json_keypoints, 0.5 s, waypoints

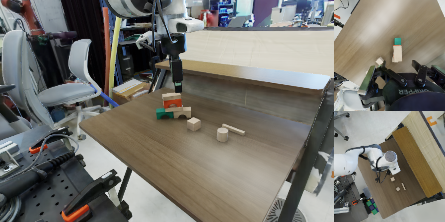R 680 28 112, 3 1 -100, 63 77 2, 89. Camera 282 -396 323, 56 69 -45, 75 -66 -8
{"arm": {"points": [676.8, 26.8, 231.7, 645.7, -14.0, 110.4, 714.5, 70.0, 113.1]}}

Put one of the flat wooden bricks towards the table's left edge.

{"arm": {"points": [664.9, 40.5, 241.6, 635.0, -4.6, 121.6, 694.6, 86.0, 121.6]}}
